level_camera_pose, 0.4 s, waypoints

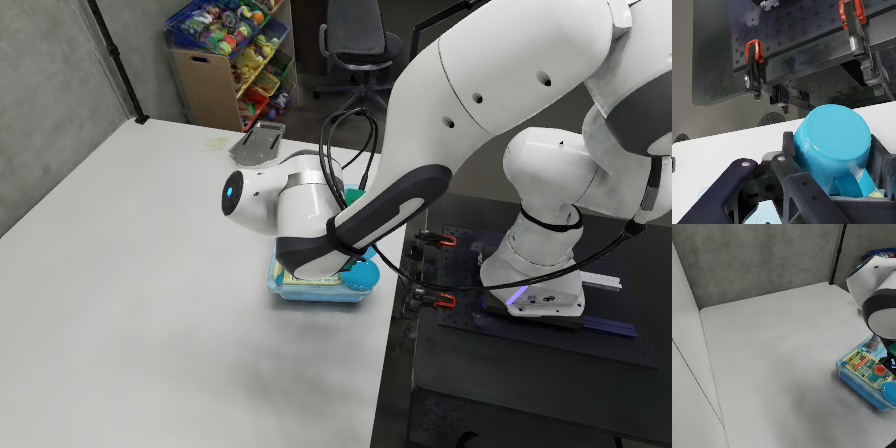R 59 629 472, 61 74 28, -29 53 -80, 53. Camera 908, 0 76 65, 100 0 0
R515657368561574528471553420053

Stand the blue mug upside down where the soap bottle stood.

R528646407572569507483528406014
